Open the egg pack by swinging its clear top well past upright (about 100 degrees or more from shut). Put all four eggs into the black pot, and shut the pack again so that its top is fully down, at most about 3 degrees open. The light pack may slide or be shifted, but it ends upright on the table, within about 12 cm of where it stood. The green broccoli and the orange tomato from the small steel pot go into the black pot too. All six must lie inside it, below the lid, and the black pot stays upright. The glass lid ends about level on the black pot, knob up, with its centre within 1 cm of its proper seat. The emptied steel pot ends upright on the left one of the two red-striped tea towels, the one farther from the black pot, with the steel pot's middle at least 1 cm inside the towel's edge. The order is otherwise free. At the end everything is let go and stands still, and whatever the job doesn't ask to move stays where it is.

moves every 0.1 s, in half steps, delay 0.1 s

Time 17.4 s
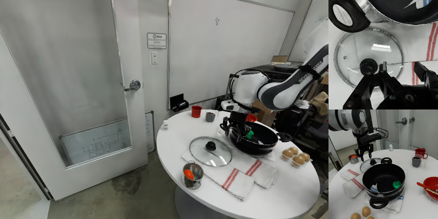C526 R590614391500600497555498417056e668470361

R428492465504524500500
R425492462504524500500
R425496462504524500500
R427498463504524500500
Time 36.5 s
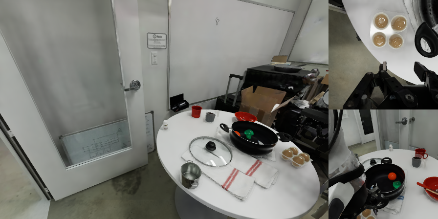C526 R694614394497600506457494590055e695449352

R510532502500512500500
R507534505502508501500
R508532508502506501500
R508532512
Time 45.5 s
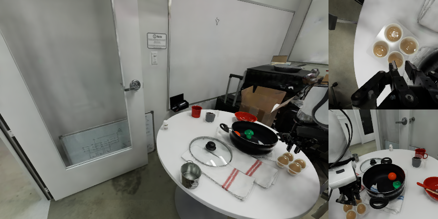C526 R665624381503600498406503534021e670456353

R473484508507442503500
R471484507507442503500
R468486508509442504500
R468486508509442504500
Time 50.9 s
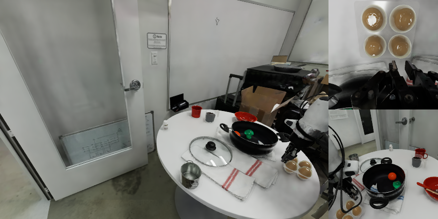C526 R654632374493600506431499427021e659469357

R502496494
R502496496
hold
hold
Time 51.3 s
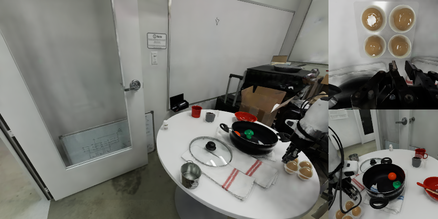C526 R654632373493600506432499427021e659469357

hold
hold
hold
hold
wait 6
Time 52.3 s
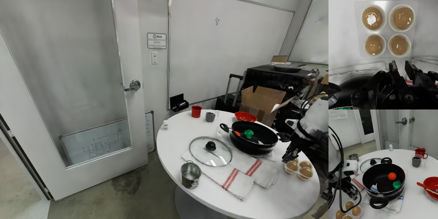C526 R654632373493600506432500427021e659468356

hold
R498482504497506497500
R495462507494510493500
R501448509489524489520
R505438509484538487520
R510448506487548490517
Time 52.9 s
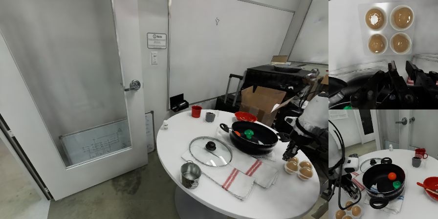C526 R655627375499600503426501433033e661462354

R517458507490554494508
R524474504491556496500
R527488503493558497500
R526494505493558497500
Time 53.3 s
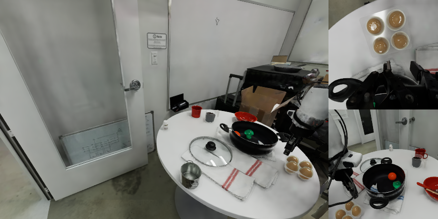C526 R659622377502600500411502454041e666455351

R527498507493558497500
R524498510494558498500
R525496513494558498500
R524496515494558498500
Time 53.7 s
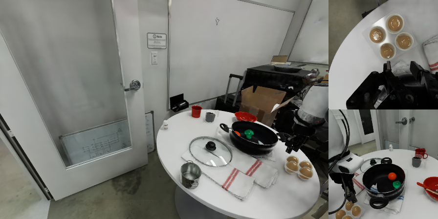C526 R664621379504600498402504481041e669454351

R524498515494558498500
R524498515494558498500
R522500514494558498500
R525502513496558498500
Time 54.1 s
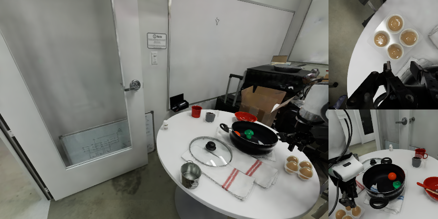C526 R670621380506600495401506509041e672453352

R528504512498558499500
R531506509500558500500
R534506506500558500500
R534510501502558501500
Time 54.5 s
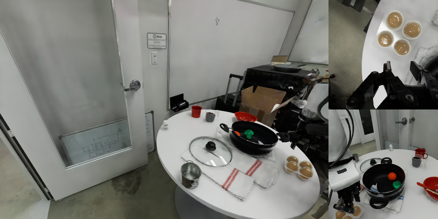C526 R676621381506600495407508537041e674453352

R533512499503558499500
R527522498503556499500
R524530499504552500500
R516550503504536502500
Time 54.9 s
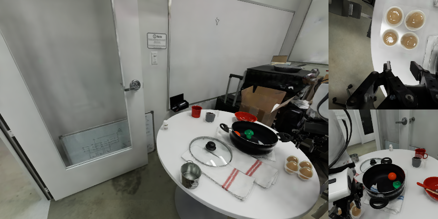C526 R682621381507600494421509561041e676454354

R510570502503522503500
R501576503503512503500
R492578508501508503500
R475564498499506502500
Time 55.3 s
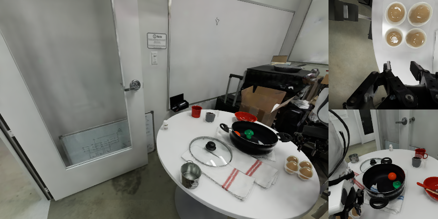C526 R685627379507600494425509566041e676458357

R460548487500506500500
R441534471497506497500
R425526456494506493500
R433520459494504493500
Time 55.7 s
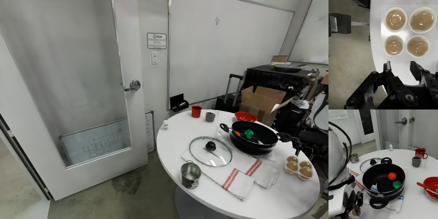C526 R679632376508599493427511567041e671463358

R436518451493504495500
R445516451494504498500
R455514453496506498500
R469514465496506498500
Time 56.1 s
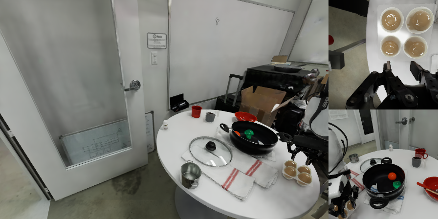C526 R670632369511599491427514567041e662463355

R469512470
R470512474
R468512473
R468512473
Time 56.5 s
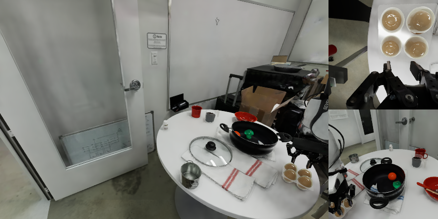C526 R667632365511599490427515567041e658463353

R471512477
R474510480
R475510483
R474510485
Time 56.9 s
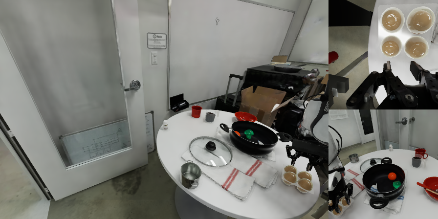C526 R665632362512599490427515567041e656463352

R476510485
R479510489
R483510493
R486510496
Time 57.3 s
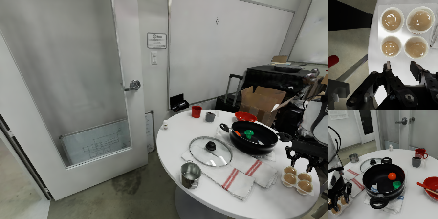C526 R663632361512599490427516567041e655463351

R488510497
R488510497
R490510498
R493510497
